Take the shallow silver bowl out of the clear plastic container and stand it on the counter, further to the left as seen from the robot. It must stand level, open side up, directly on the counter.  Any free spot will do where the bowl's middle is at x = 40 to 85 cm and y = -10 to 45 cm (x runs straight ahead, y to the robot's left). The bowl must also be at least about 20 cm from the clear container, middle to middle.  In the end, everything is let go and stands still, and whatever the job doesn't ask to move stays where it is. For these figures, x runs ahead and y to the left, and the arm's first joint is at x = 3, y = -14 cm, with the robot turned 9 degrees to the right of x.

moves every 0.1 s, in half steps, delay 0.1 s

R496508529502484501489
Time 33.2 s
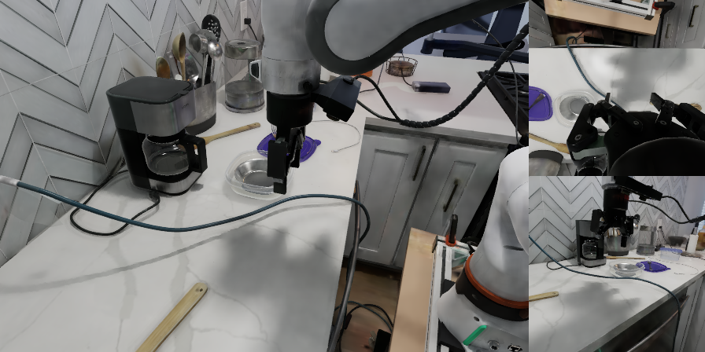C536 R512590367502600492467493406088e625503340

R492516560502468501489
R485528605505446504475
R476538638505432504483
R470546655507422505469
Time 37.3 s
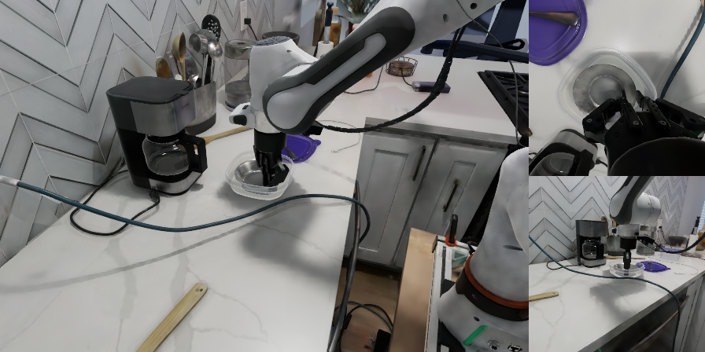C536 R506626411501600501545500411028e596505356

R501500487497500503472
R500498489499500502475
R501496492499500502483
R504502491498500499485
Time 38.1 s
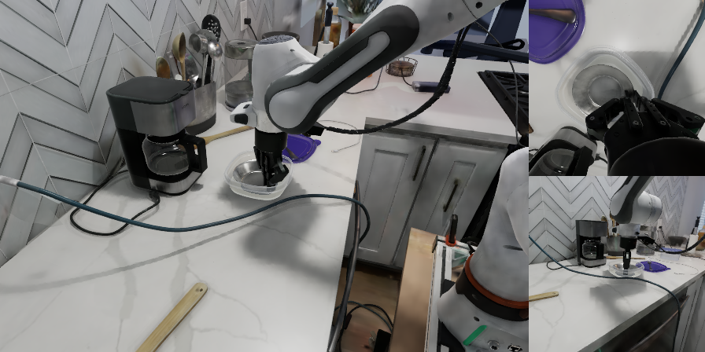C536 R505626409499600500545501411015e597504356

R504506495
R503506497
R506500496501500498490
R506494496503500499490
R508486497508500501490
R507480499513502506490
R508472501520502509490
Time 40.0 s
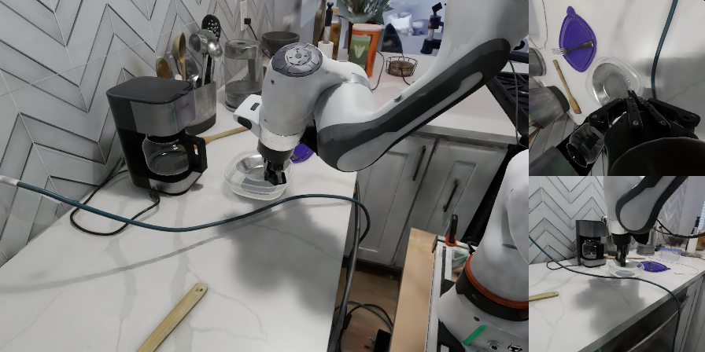C536 R504613404492589545519546413003e610502344

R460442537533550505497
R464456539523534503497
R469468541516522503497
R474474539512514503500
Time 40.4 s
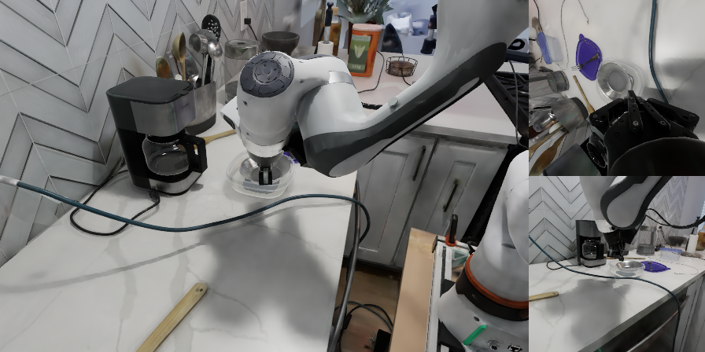C536 R502608403501583556500556417000e607502343

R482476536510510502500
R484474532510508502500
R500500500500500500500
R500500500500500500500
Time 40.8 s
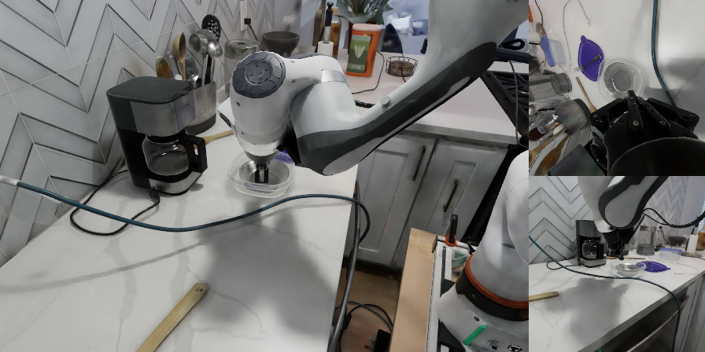C536 R501607405502582557498558418000e605502344

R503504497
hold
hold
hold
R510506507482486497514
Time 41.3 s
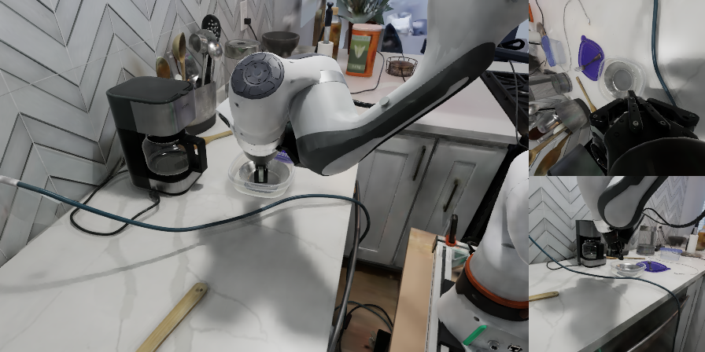C536 R501607405502582558498558418000e605502344

R517510512464474493507
R523512518449462491511
R526508526442456493500
R528506527441452494513
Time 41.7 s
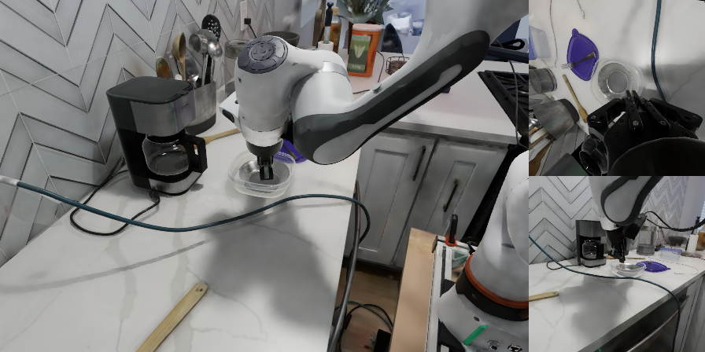C536 R503610406502590543510542410011e605502346

R524506521441450494507
R517506516442450497512
R514504513441450494506
R503502508459464495505
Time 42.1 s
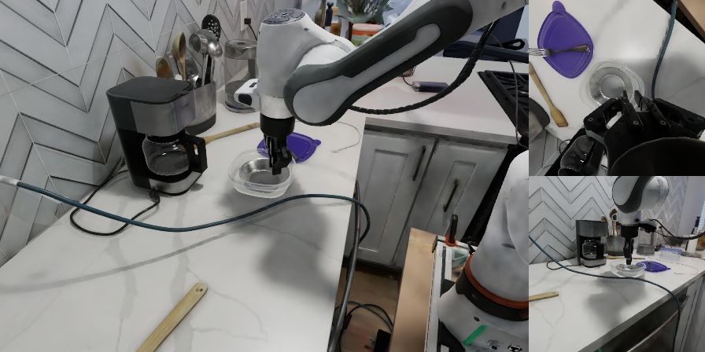C536 R509612410500599514532513406025e607502349

R491502505475478498500
R483500499489488500500
R483500493494492499500
R488496493496496500500
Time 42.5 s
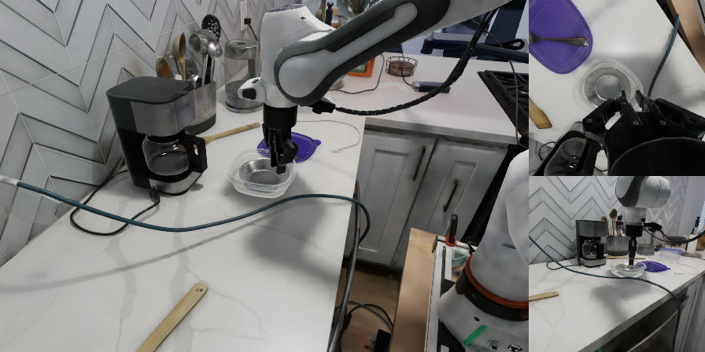C536 R510613412500600501542501409028e605503352

R491494496
R493494501
R497498503
hold
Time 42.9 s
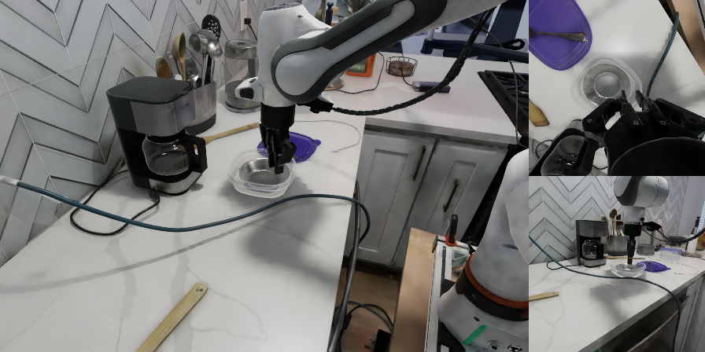C536 R509612411500600500543500410028e604503352

hold
hold
hold
hold
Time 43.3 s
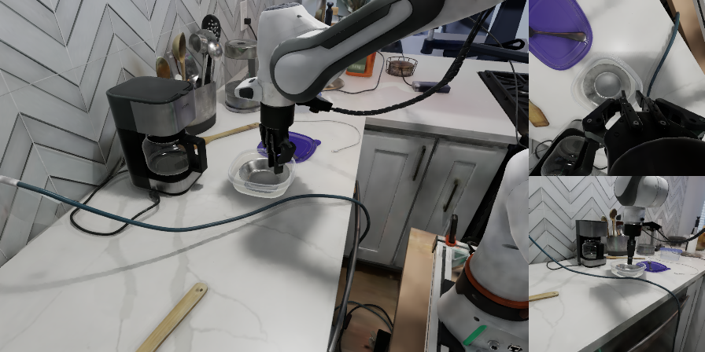C536 R509612411500600499543499410028e603503353

hold
R498514499
R496528498502498501500
R494540498
R494548498
R496550498
R499548497
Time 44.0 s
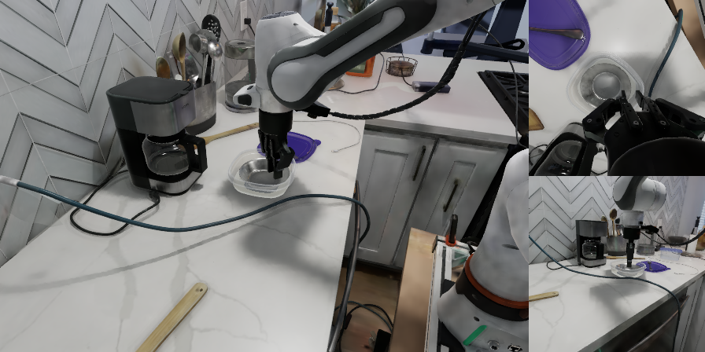C536 R508617411502600499544498410028e601503354

R499544497
R499542497
R499540497
R499538497
